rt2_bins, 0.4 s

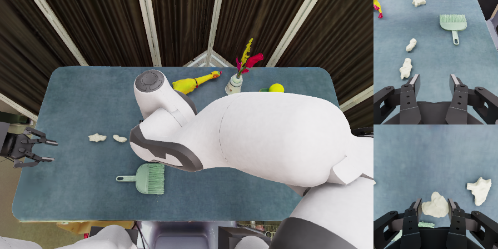R 414 112 115, 0 3 -100, 18 -98 -3, 39. L 298 485 140, 6 -70 -71, -100 -8 0, 46. Camera 154 4 835, 38 2 -93, 7 -100 1

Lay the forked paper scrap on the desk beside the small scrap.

0 124 165 122 127 128 108 255 128 128 128 128 128 128 117
